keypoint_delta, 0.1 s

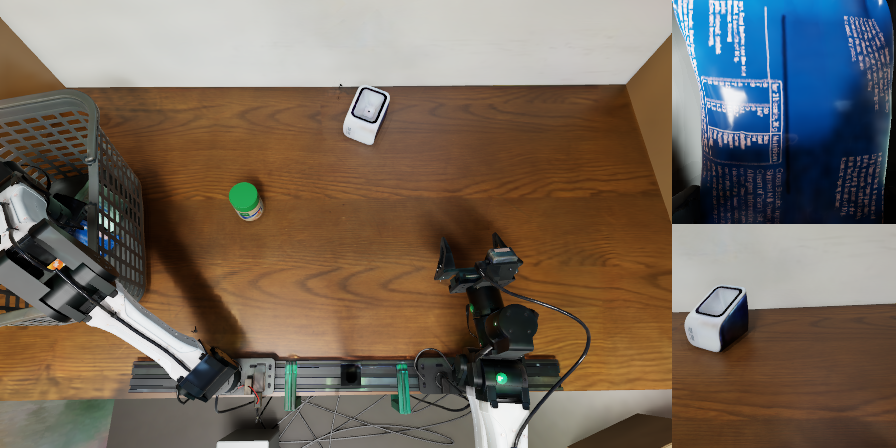R 253 690 224, -10 7 99, 99 3 10, 97. L -615 826 299, -24 97 8, 33 0 94, 65. Camera 871, 0 94 35, 100 0 0

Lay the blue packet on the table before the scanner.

R500500500 L500503500499500498501500506
